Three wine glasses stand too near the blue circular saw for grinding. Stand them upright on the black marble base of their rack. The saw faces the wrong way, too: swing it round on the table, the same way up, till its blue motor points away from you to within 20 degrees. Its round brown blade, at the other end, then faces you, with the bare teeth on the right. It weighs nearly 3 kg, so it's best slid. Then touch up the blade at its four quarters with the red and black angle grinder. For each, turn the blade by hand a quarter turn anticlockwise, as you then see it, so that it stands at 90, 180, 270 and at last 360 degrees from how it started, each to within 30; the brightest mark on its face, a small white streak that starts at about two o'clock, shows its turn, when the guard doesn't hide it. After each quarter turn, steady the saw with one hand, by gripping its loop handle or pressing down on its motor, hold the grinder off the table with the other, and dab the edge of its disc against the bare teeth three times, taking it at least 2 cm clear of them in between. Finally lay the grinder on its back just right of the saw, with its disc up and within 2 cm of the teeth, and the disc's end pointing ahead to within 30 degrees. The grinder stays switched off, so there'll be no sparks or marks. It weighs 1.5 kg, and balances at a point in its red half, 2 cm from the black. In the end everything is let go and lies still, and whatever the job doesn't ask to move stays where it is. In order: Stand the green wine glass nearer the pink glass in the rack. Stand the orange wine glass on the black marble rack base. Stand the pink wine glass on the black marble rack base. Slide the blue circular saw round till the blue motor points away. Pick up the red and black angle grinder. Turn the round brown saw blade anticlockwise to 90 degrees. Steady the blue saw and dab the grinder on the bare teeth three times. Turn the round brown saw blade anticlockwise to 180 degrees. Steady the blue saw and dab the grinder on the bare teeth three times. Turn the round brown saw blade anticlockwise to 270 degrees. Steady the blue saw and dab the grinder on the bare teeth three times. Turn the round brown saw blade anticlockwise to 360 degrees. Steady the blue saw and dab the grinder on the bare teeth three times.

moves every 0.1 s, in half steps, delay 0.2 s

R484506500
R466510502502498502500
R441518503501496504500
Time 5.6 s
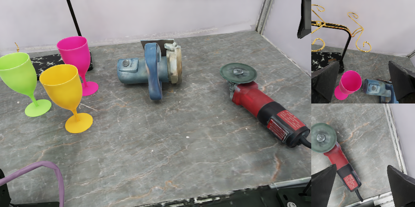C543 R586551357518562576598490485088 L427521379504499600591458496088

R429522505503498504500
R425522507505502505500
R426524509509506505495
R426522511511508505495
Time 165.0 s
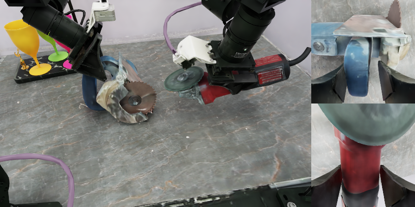C543 R541584356483595526493472596062 L466582370571569511518497402051

R498472530514508498490 L516496514507504495500
R501482522510506497490 L517498512507504495460
R505492511506504497490 L513498510504504497460
R504502502 L510500503500504496461
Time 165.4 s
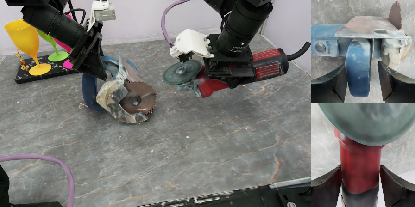C543 R541581359484594530495469595062 L466581370572569511517498402051

R502504500 L510502497499504496465
L510502497498504498464
L510502497498504498464
L508504499
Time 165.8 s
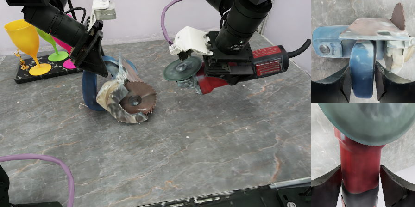C543 R541580360485593533497466594062 L466581372572568513517501401037

L508504497
L510504497
L510504497
L508504499
L510504499
L510504497
L510504497
L508504499
L510504497
R496504498498498500490 L510504497
R492508499498496500490 L510504497
R486510498496494498490 L508504499
R482512500496492498490 L508504499
R480512500496492498490 L508504497
R480506502496492498490 L508504499
R481502504498492498490 L508504499
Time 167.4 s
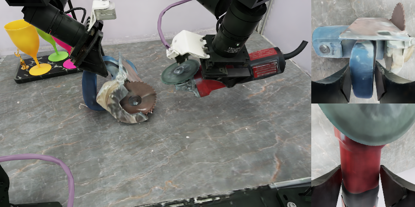C543 R539582360486594531494468594062 L466581372572568513517501401037

R483498504498494500490 L508504499
R481494506498494500490 L510504499
R479492507 L508504499
R481490508500494500490 L508504499
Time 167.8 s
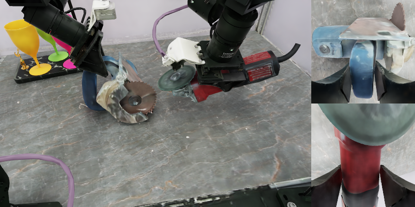C543 R537585360487595529491470595062 L466581372572568513517501401037

R481492504 L508504499
R484496502498494500490 L508504499
R488494502 L510504499
R500500500500500500490 L508504499
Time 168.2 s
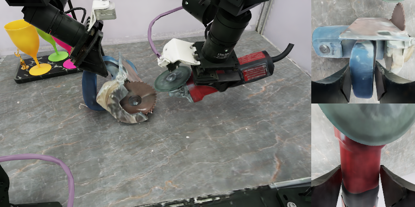C543 R535585360487595529490470595062 L466581372572568513517501401037

R500500500 L508504499
L508504497
L510504499
R515494494500502500490 L508504499
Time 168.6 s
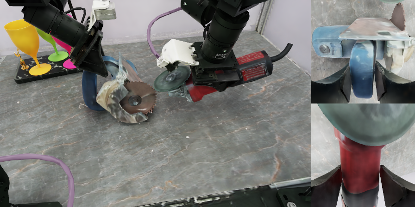C543 R535586361487595529489469595062 L466581372572568513517501401037

R527488491500504502490 L508504499
R538484489500506502490 L508504497
R536482486 L508504497
R542480485502506502490 L508504499
R540478485502506502490 L508504499
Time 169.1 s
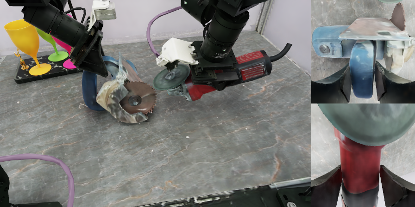C543 R535585362486594531490468594062 L466581372572568513517501401037

R538482483 L508504499
R538482483500504502490 L508504499
R540484483500506502490 L508504499
R538486483 L508504499
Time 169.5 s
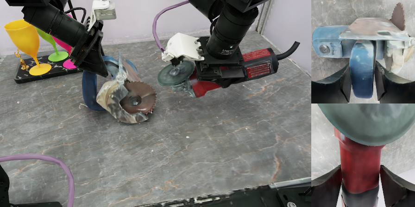C543 R537583362486593533493466594062 L466581372572568513517501401037

R532490482 L510504497
R526492483 L508504499
R520496484 L508504497
R520496484 L508504497
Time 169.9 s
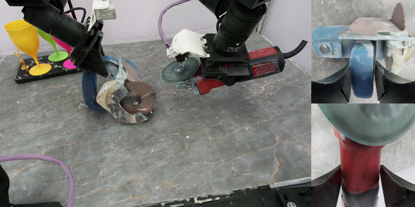C543 R540582362486593534495465594062 L466581372572568513517501401037

R520496484 L508504499
R520496484 L510504497
R518496486 L510504499
R511498489 L508504499
R501500494 L508504497
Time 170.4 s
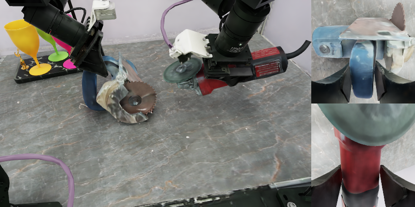C543 R541581361486593534496465594062 L466581372572568513517501401037

R496504498 L508504499
R494504499 L508504499
R496504500 L508504497
R496504501 L510504497
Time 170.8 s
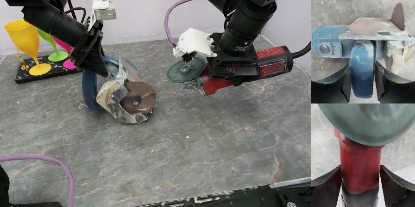C543 R543580360486593533496466594062 L466581372572568513517501401037

R498504502 L508504499
R498504502 L508504499
R492504503 L508504497
R486506502498498500490 L508504499
R481508504 L508504497
R477510505498496498490 L508504499
R473510507496496498490 L508504499
R467510508496494498490 L510504499
R467506510 L508504499
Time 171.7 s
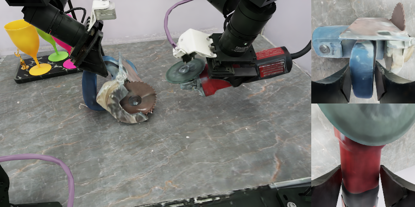C543 R542581359486594532495467594062 L466581372572568513517501401037

R464500514500496500490 L508504499
R462494517502496502490 L508504499
R459492519502496502490 L508504497
R463488520 L508504499
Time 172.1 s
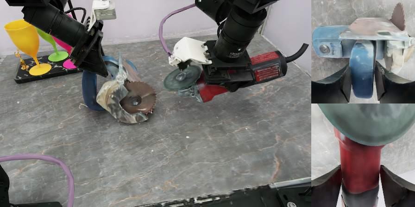C543 R541584358488595529492470595062 L466581372572568513517501401037

R463488520 L510504499
R464488518504496502490 L510504497
R466490518 L508504499
R466492518502496502490 L508504499
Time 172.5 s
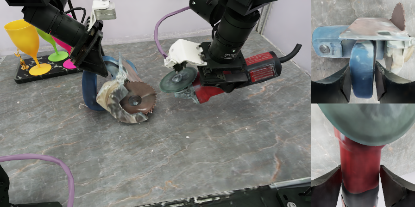C543 R538585359487595528490471595062 L466581372572568513517501401037

R464494518500496502490 L508504497
R468492516 L510504499
R464492514 L508504499
R464492512502496500490 L508504499
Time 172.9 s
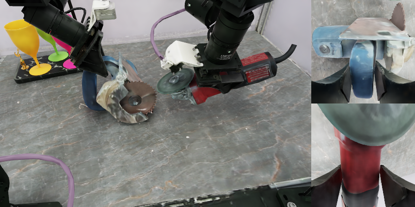C543 R536586360488596527489472595062 L466581372572568513517501401037

R466492512 L508504497
R462494511500494500490 L508504499
R500500500500500500490 L508504499
R500500500 L508504499
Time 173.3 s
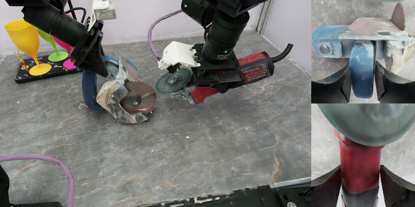C543 R536587360489596527488472595062 L466581372572568513517501401037

L510504497
L508504499
R509492495502502502490 L508504499
R519486494503504504490 L508504499
R527480493503504504490 L508504499
R529476496503506504490 L510504497
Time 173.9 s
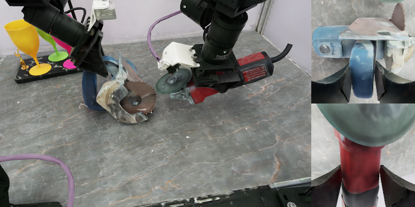C543 R536587361489596527488472595062 L466581372572568513517501401037

R529474497504506502490 L510504497
R527478495504506500490 L508504499
R527484493 L508504497
R529486492502504500490 L510504499
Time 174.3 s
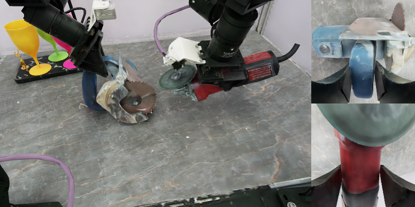C543 R538585361487595529491470595062 L466581372572568513517501401037

R529484492 L508504499
R527484493502506500490 L508504499
R519484494 L508504499
R513488496 L510504497
